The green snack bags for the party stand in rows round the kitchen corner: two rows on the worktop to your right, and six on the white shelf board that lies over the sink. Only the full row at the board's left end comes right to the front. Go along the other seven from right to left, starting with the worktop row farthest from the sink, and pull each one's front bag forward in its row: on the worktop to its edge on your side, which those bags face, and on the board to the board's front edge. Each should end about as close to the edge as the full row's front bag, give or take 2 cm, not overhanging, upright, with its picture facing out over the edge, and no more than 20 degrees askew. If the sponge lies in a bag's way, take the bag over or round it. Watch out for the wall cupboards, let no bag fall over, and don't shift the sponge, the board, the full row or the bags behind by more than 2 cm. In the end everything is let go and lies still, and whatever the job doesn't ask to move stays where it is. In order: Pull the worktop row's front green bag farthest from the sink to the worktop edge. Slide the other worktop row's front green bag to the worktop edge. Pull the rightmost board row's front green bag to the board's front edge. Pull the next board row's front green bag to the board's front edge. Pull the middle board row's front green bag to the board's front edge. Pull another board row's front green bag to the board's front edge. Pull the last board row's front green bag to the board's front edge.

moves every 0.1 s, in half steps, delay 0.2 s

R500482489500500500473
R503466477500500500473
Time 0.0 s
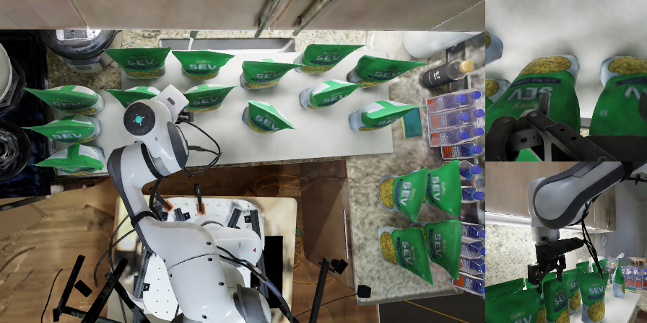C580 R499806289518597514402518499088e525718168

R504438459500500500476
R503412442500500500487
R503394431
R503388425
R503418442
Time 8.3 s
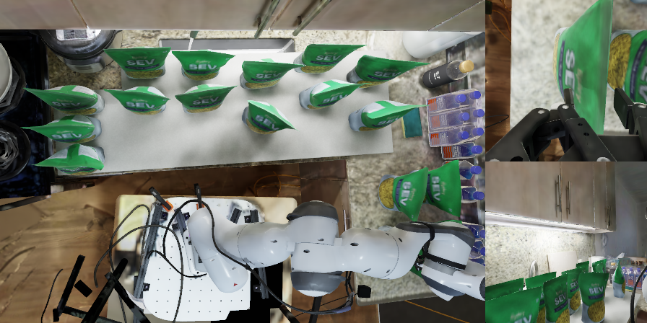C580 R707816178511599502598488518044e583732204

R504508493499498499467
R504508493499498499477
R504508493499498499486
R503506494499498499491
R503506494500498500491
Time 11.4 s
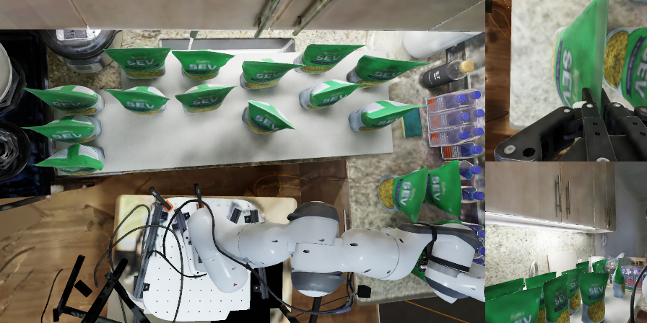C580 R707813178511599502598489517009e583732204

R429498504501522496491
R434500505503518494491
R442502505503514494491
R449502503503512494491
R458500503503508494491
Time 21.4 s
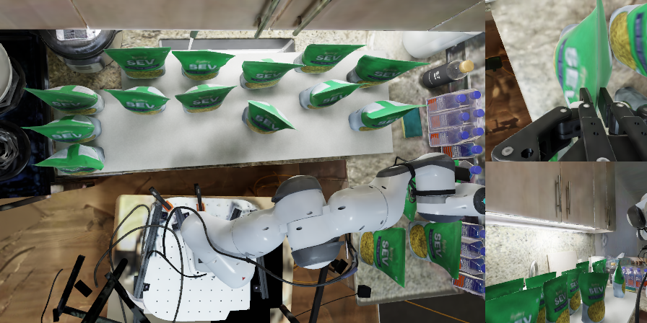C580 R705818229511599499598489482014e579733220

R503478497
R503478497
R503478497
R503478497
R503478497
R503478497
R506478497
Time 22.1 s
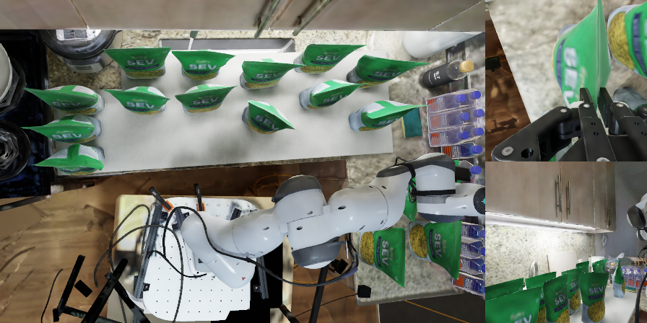C580 R705818229511599499598489482014e579734220

R506480497
R504484496
R503492494
R500496494
R497500497
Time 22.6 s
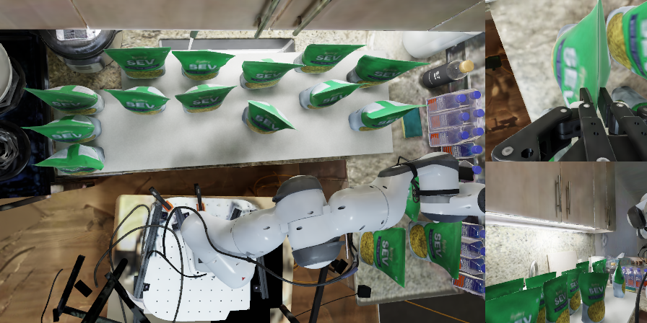C580 R706816229511599498598489483013e579734220

hold
hold
hold
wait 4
R477502503501496499490
R460502503501492499490
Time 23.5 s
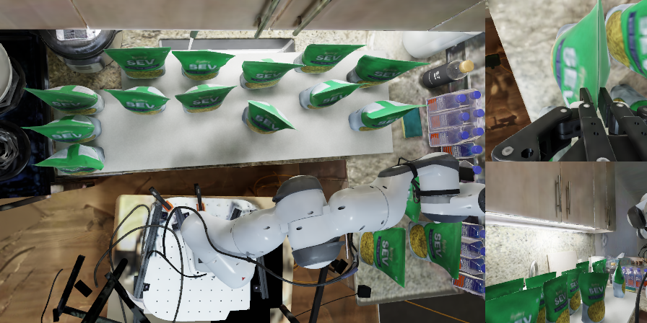C580 R706815228511599498598488483013e579733220

R434500508501484499490
R418496512503480497490
R418494512506478497490
R421494510507480498490
R428494505507482498490
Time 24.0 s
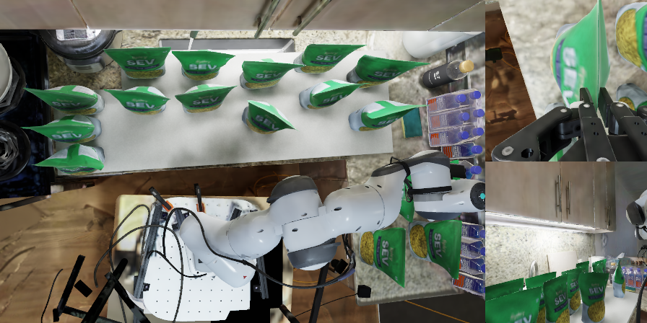C580 R698816230511599495599489488013e574730219

R439496502507486496490
R449496501507486496490
R459496502507488496490
R467500502506490497490
R476504502504492496490
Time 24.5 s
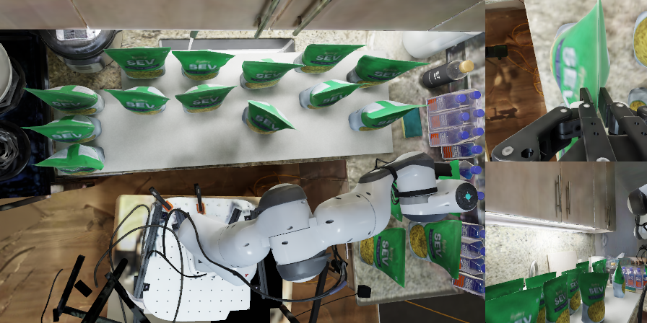C580 R689816230510599497599489493013e567724215

R482508502504492496490
R482512502504492496490
R484510502506492494490
R486506503506492494490
R487504504504494496490
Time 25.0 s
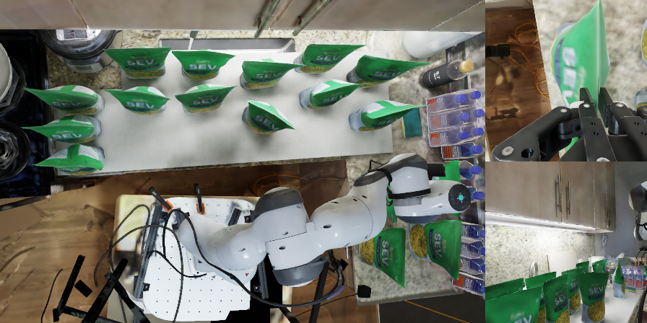C580 R686818230510599497599489495013e564723213

R490504504504494496490
R490504504503494497490
R490504504504494499490
R490504504504494499490
R493504504
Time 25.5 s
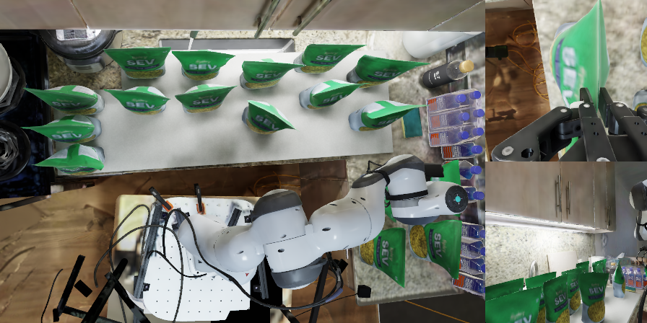C580 R685818229512599498599488495013e563722212

R494504503
R496504504
R497504503
R499504504
R500504503
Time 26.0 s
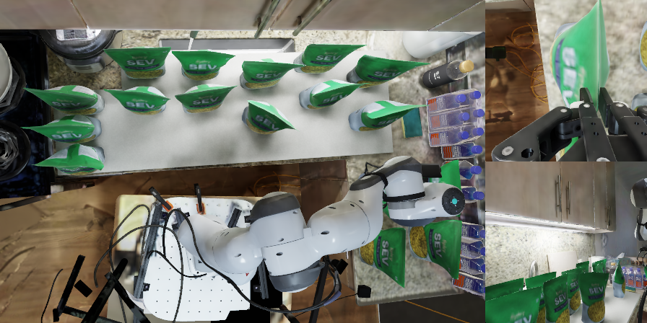C580 R684818230513599500599487497013e562721211

hold
hold
hold
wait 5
R500508500
R500512500
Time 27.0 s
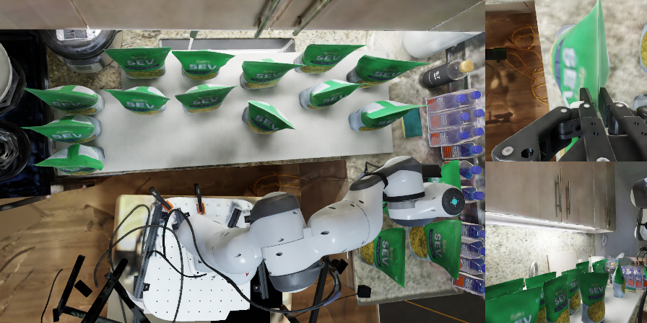C580 R684818230513599500599487497013e562721210

R501512499499500501540
R501514499499500501540
R500514497499500501540
R503508497497500500538
R501472496497500500529
R499438496499500499519
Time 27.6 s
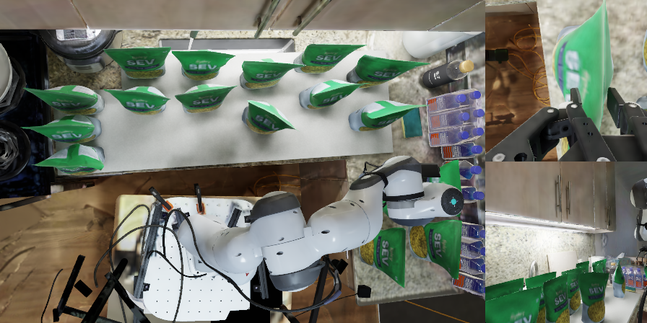C580 R684820230511599501599489497042e562721210

R494392497499500499510
R489352494
R487352502497498497500
R486370509496498496500
R487410516494484497500
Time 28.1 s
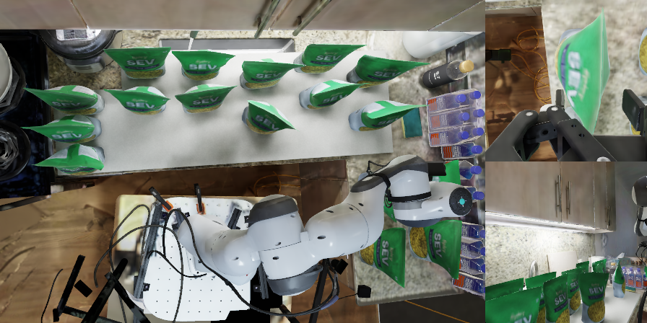C580 R683809232511599502599489500061e560720209

R492440523491470497500
R496462530491458497500
R500472534491452497500
R502476538493450496500
R505478544494450497500
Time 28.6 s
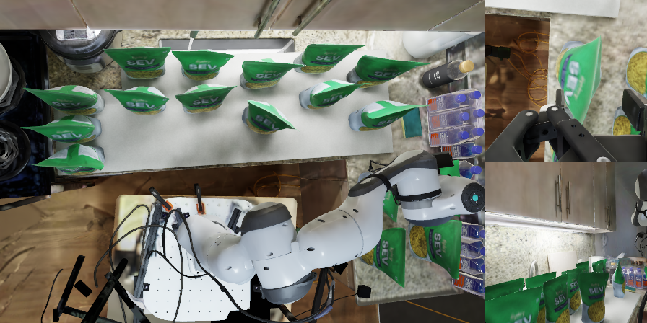C580 R679796240511599505597488520061e556718206

R506480548496450499500
R506482551496450499500
R511482552496450499500
R511484552494450497500
R513484552494448497500
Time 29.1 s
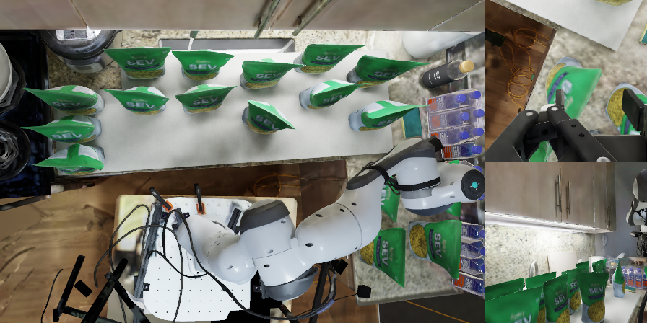C580 R677795249510599508587488548061e557718207

R513484552494448497500
R513484552496448499500
R513484552496450499500
R513484552496450499500
R515484551494450497500
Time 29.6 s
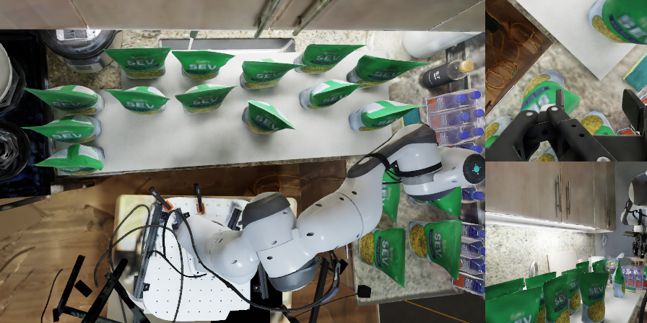C580 R676794261507599511565487575061e559720211

R516486549494450497500
R516486549496448499500
R519486549497448497500
R519486549497450497500
R519486549497450497500
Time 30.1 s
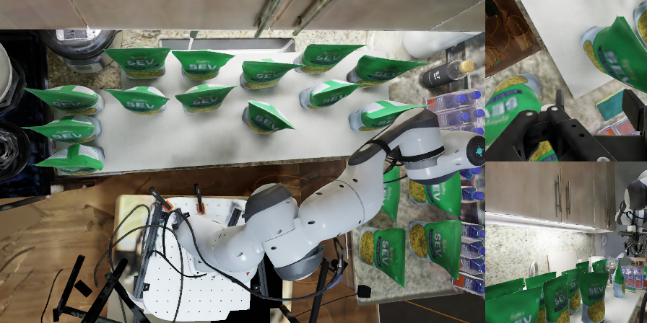C580 R674794273503599513535487593061e562723216

R518486551494450497500
R520488534494464497500
R522488529494468497500
R522488527496470499500
R520488525497470497500
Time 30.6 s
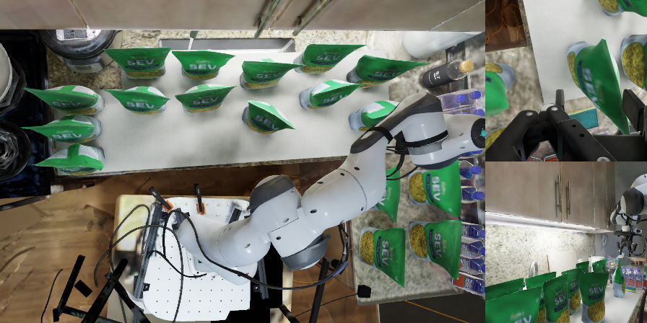C580 R673793283500599513505487599061e565726221

R523488517497480497500
R520488514497482497500
R520488511496484499500
R519488512496484499500
R519488512497484497500
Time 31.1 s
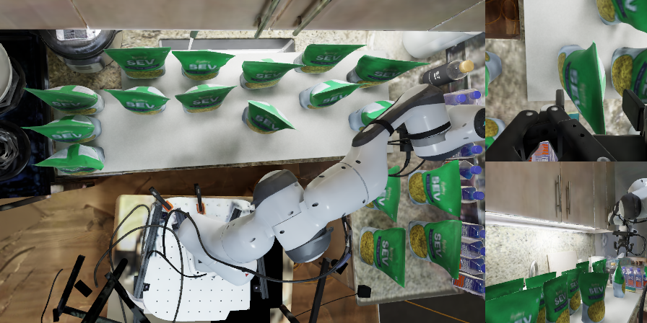C580 R673793288498599513489486598061e568728224

R520490514497484497500
R519490512497486497500
R518490507497490497500
R520490500
R518490496
